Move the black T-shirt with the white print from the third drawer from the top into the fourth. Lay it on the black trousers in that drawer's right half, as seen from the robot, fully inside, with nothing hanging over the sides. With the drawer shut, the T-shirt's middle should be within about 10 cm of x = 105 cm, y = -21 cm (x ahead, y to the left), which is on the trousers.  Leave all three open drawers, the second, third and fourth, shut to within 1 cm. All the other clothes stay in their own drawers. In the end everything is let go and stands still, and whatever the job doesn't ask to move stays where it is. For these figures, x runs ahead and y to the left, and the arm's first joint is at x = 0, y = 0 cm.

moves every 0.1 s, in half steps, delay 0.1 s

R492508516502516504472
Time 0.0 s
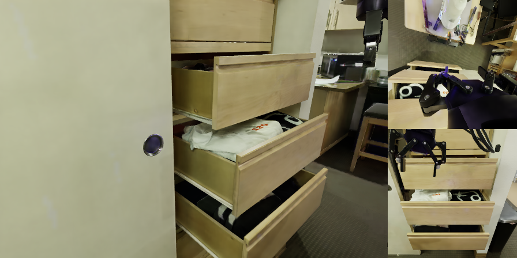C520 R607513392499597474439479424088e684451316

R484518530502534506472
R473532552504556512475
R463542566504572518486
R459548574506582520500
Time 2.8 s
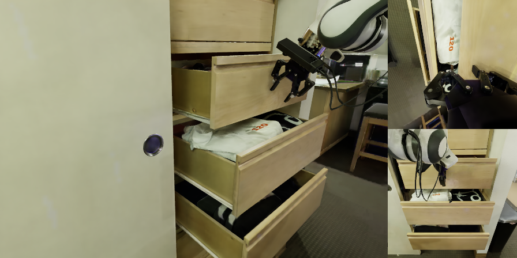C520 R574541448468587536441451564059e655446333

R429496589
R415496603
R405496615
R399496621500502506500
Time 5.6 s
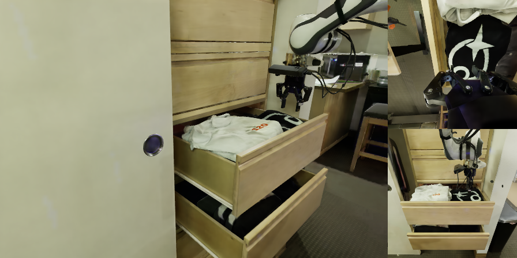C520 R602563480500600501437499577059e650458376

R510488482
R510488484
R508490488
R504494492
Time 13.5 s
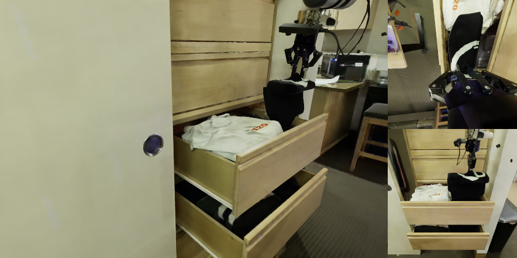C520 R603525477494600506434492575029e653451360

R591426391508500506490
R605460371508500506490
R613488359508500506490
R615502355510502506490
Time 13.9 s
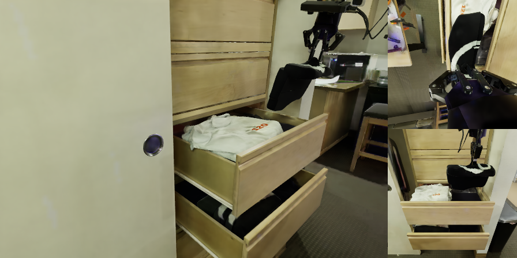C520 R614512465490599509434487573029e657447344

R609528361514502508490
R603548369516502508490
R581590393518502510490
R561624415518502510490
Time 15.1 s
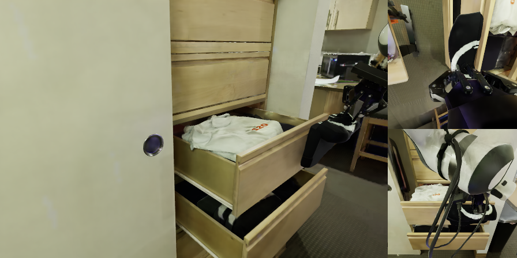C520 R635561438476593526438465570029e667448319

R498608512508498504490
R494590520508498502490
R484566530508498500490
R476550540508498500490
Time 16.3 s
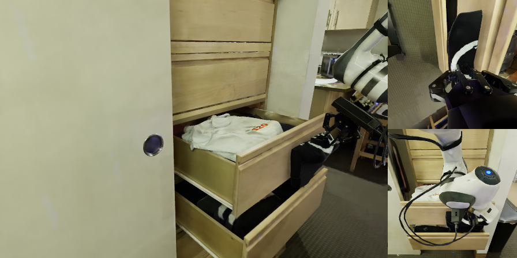C520 R626585448470589534442455567029e655448352

R399482625512496510490
R381476643514496512490
R372476653512496510490
R368476657512498508490
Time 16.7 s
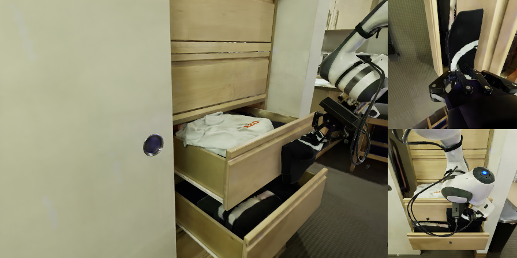C520 R618586457468588536442452566029e646451359

R368478655508498506490
R370480649506498506490
R375486639
R379492633
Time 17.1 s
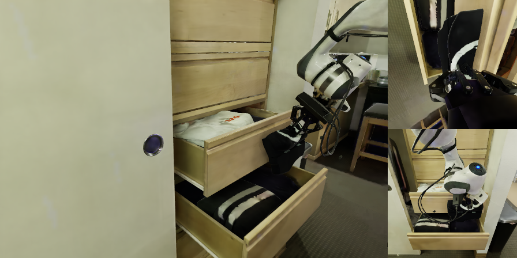C520 R603585475466586539443449564029e635457366

R385492625
R391492619
R403494603
R415494591
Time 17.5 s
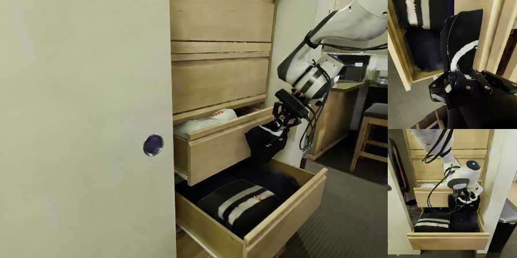C520 R590584490465585539443448563029e626465373

R429496575
R439496565
R456498544
R472500526
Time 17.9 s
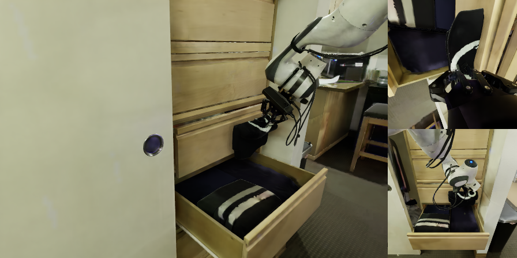C520 R581583500465584540444446563029e621472378

R484502514
R488502506
R490500504
R490498502
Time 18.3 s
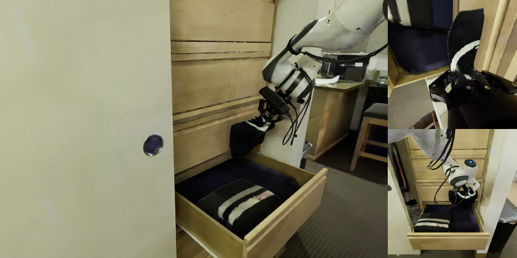C520 R579584502465584541443446562029e619474379

R490498502
R494500502
hold
hold
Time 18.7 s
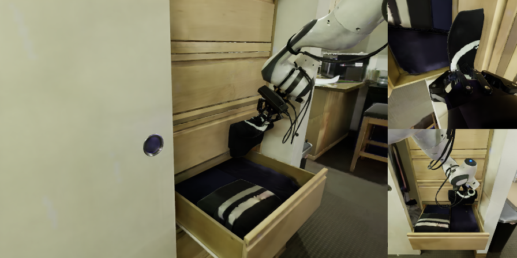C520 R578583503464585539443447563029e619474379

hold
hold
hold
hold
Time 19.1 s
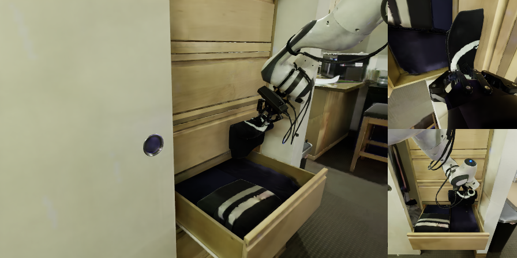C520 R578584503465585539443447563029e619474379

hold
hold
hold
hold
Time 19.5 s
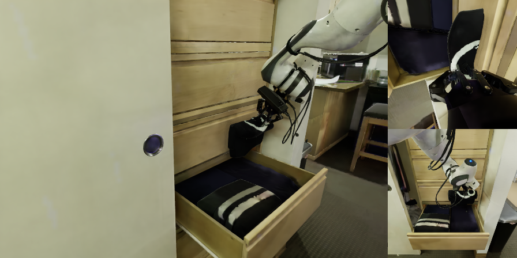C520 R578584503465585539443447563029e619474379

hold
hold
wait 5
R500522498
R502544498498500498490
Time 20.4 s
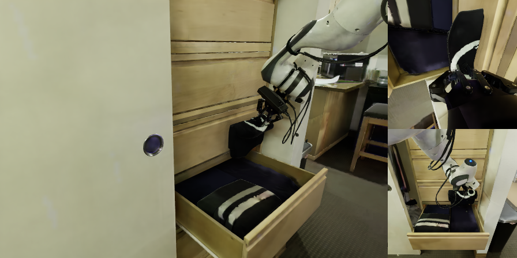C520 R578584503465585539443447563029e619475380

R502584498
R500618498496500496490
R498640504
R498650510500502494490
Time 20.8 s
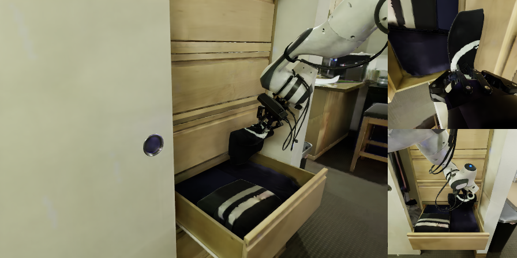C520 R579594500465587535442451565029e618479383

R502650510502502494490
R506646510502502494490
R524622490498500490490
R542596474494500488490
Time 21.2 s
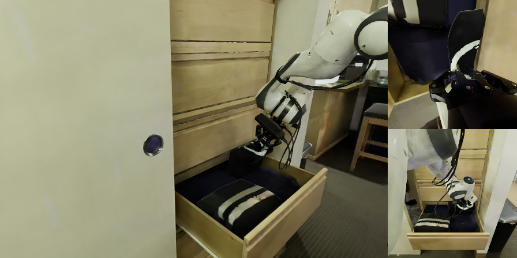C520 R580616499468589532441455567029e614490389

R563574447488502484490
R577556429486500482490
R581548419480500478490
R579544413476500476490
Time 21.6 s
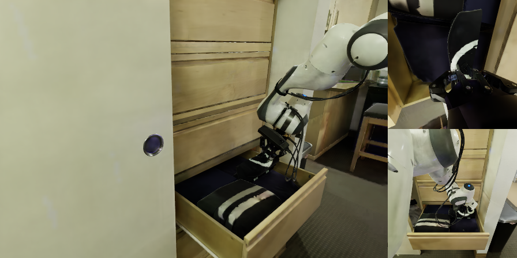C520 R588628494475593527438463569029e613494391

R571550415472502472490
R573568411468502470490
R565578421468502470490
R555588435470502470490
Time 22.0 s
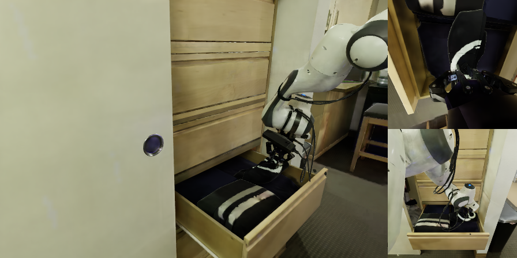C520 R597632484486598513434481573029e610495389

R540594458474500472490
R522592480480500474490
R506566498488500480490
R500540506496500488490
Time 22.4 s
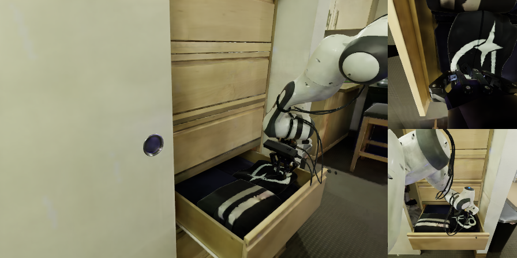C520 R602642478496600501433497575029e608500389

R498520508500500494490
R498508506
R500508502500500496521
R502508500500500496521
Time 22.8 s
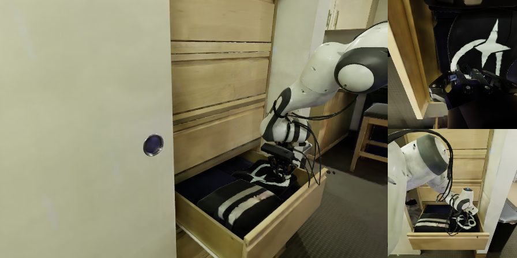C520 R601645479499600500433499575029e606504389

R502508500500500496521
R502508498500500498514
R500506498
hold
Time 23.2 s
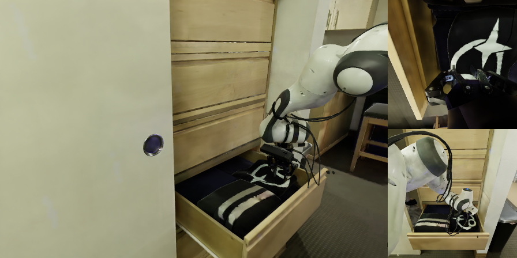C520 R601646479500600500433500575050e605506389

hold
hold
hold
hold
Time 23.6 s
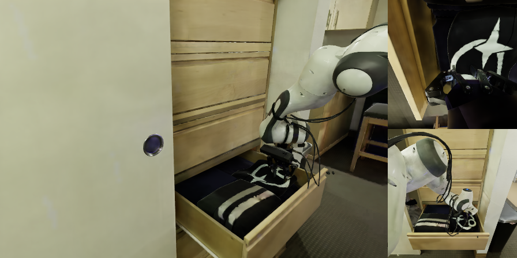C520 R601646479500600500433500575050e605506389

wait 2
R502476496
R502454496
R502420492
R502390486
R500384480
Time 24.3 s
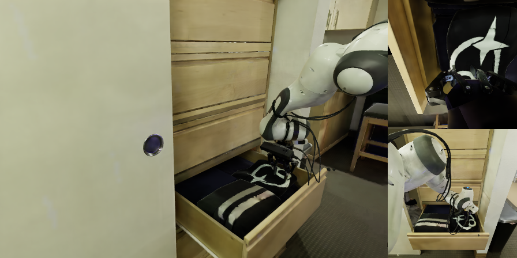C520 R602640482502600501433500574050e605502388

R500390474
R502426472
R502458472
R504482474
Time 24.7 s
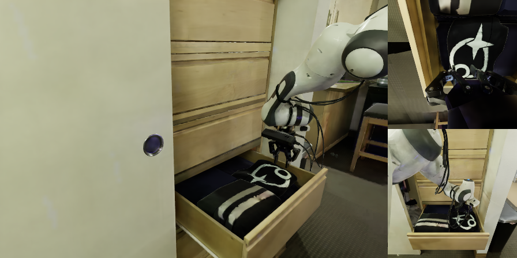C520 R602628481501600501433500575050e606495384

R504492478
R502494482
R500492486
R498490490
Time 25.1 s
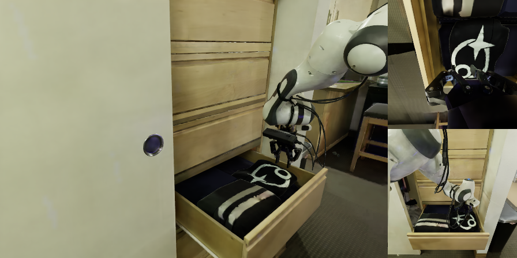C520 R603627479501600500434501575050e606493384

R496490494
R496492496
R498496498
hold
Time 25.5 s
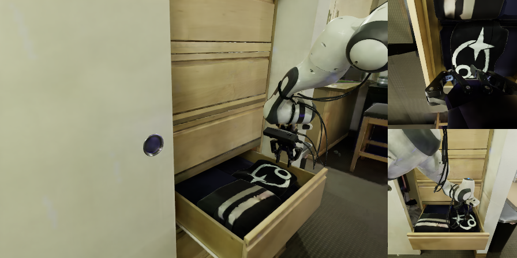C520 R603626478500600499433501575050e607491383

R500504502
R500506504
R500504506
R500504506
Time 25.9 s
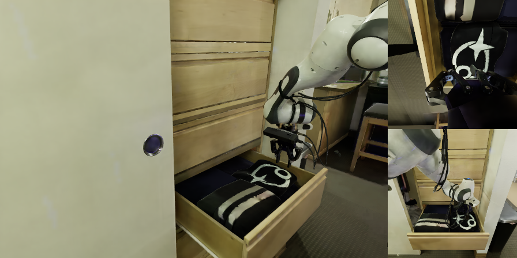C520 R602626478500600499433501575050e607491383

R502504506
R502504506
R502504504
R502504504
R500504504
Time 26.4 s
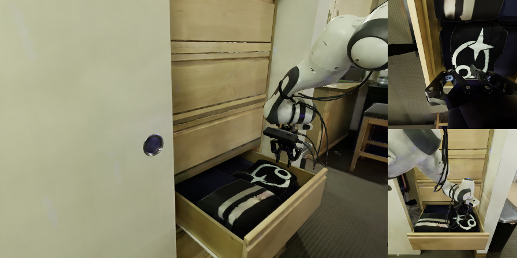C520 R602626478500600500433500575050e607491383

R500502504
R500502504
R498502504
R512502488
R524500474
R543500448
R557494425
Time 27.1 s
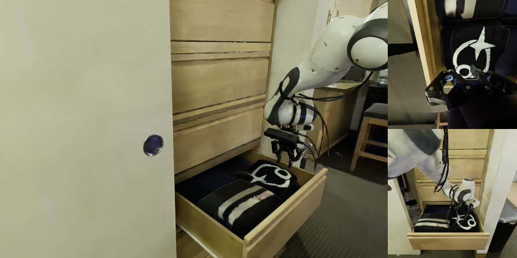C520 R604627477501600500434500575050e608490383

R571486395500498504500
R579478375502498506500
R589474355502498510500
R596472339502498510500
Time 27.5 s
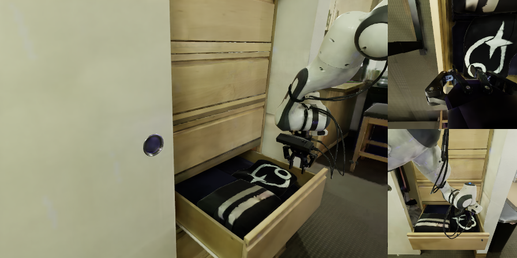C520 R616629467503600501434501575050e610485380

R596472339500498510500
R594472345500498510500
R573500375502498512500
R555528403504498512500
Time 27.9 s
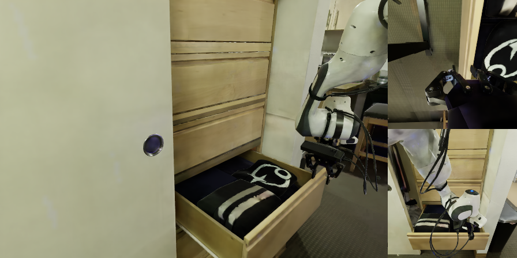C520 R631628447502600502434500575050e616475377

R533554440506498512500
R520572470506500510500
R506570496506500506500
R496566518506500504500
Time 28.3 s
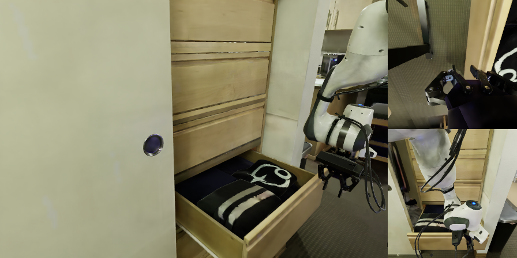C520 R635635436495600504434494575050e623474382

R486550532506498502500
R478536540506500502500
R476522542506500502500
R474514542506500502500
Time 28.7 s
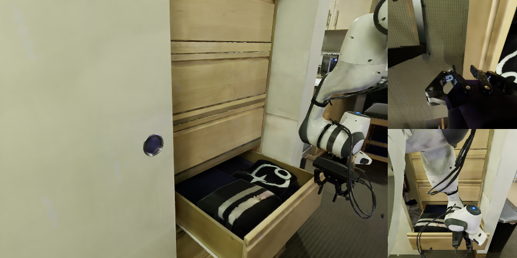C520 R632641440493600506433491574050e622479387

R474510540506502502500
R476510538504504502500
R474510540504504502500
R463508550506502504500
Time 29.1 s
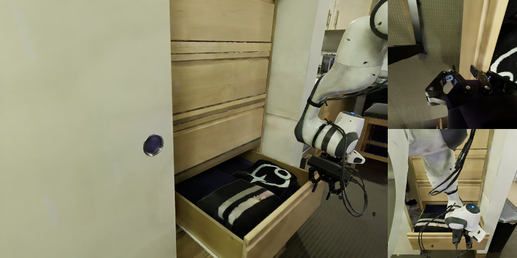C520 R629642443492599508433489574050e621481388

R447506569508502506500
R429508587512500508500
R409508611514500512500
R393510627518500514500
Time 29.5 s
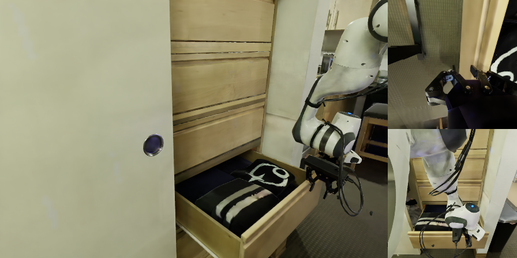C520 R627642447491599509434488574050e620483389

R383510639518500516500
R377512643520500516500
R377512643518500516500
R381512639518500516500
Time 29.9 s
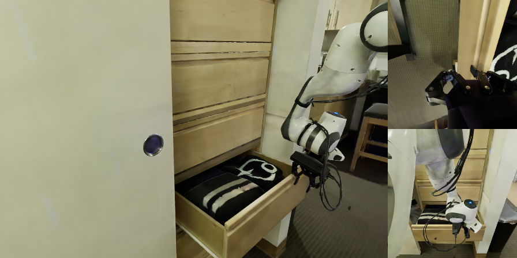C520 R615643460486598515434479573050e618488391

R385512635518500516500
R389512629516500516500
R393514625516500516500
R395514623516500516500
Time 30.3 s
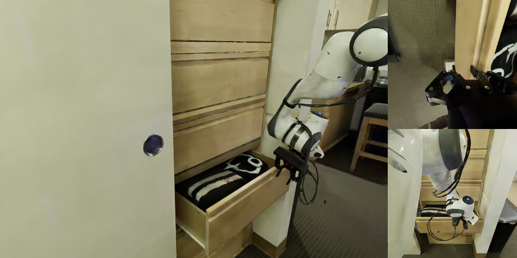C520 R599644478480595524436469571050e615497394

R397514621514500516500
R399516619514500516500
R401516617514500516500
R403518615514498516500
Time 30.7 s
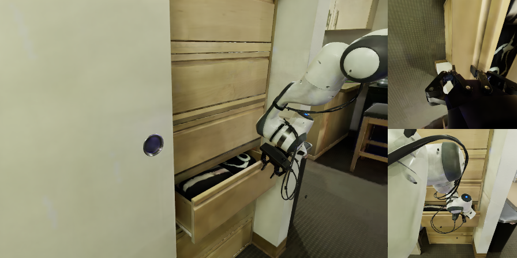C520 R587644491475592530439461569050e613505396

R415518603512498514500
R425518593510498512500
R437516577508498510500
R447518563504498506500
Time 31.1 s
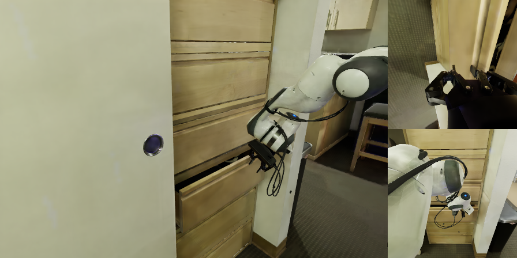C520 R576644504469588536442453566050e612515399

R476510526
R502502494
R530486458
R551470431
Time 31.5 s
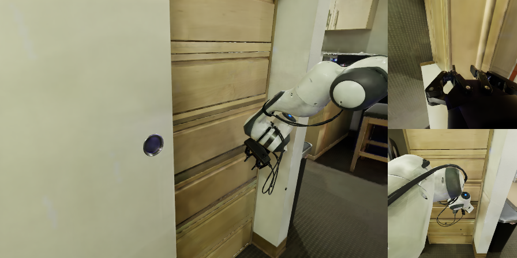C520 R573644509468587538443450565050e613518400

R567456409498496500537
R573442393496494502537
R565442395496494502534
R557446401496494500525
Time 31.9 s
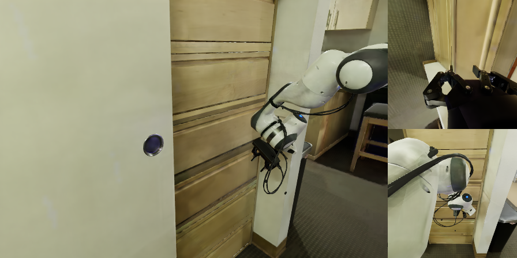C520 R582641502468586539444449565068e616510400

R539460424496494500515
R521476442496494498505
R510488456
R506496466
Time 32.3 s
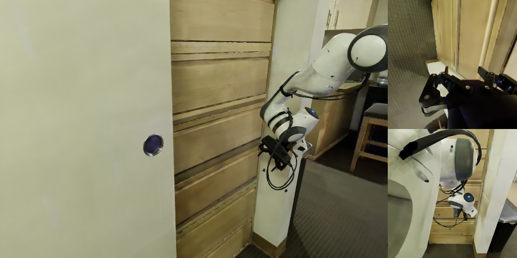C520 R587635495467586538443450565088e620500400

R506500472
R506500476
R504496482
R500494488
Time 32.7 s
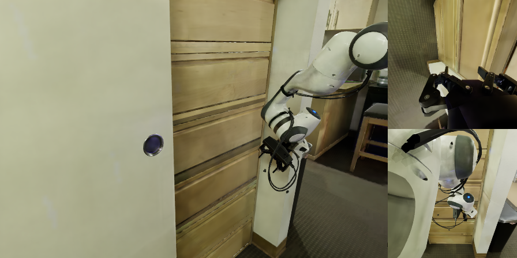C520 R588636492468587537442451565088e621498399

R496494494
R496496498
R496500500
hold
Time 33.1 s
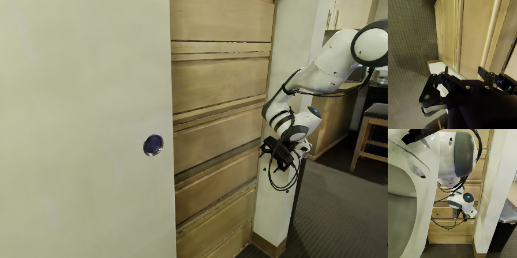C520 R588634491468587537442451565088e621497398

R500504502
R500504502
R500504502
R500504504
R502504504
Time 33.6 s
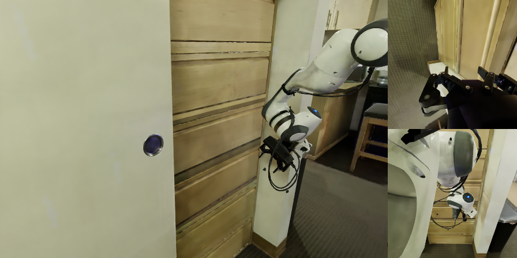C520 R587634491467587537442451565088e621497398

R502504504
R500504502
hold
hold
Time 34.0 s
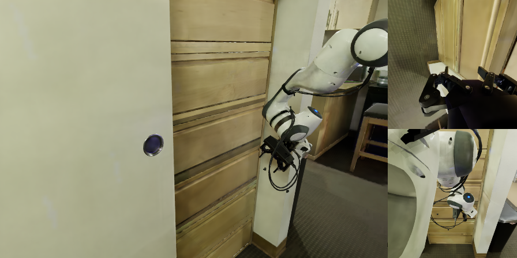C520 R588634491467587537442451565088e621497398

hold
hold
R502504502
R502502504
hold
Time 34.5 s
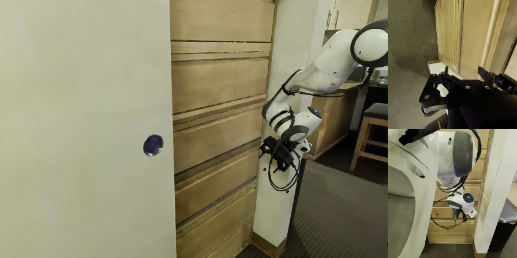C520 R588635491467587537442451565088e620497398

hold
hold
hold
hold
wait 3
